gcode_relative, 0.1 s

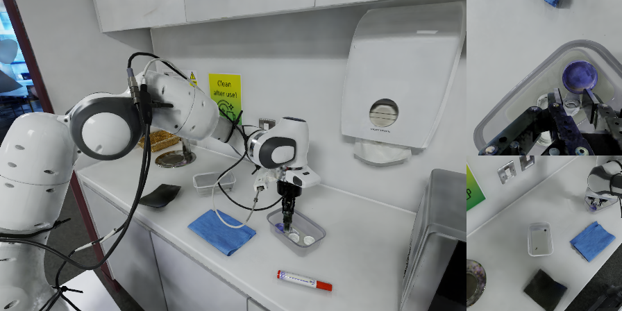R 617 -228 32, -11 -6 -99, 86 50 -12, 30. Camera 58 -550 574, 65 64 -42, 69 -73 -4

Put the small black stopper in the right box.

G91 G1 X0.0 Y0.0 Z0.0 A0.0 B0.0 C0.0 S30.3
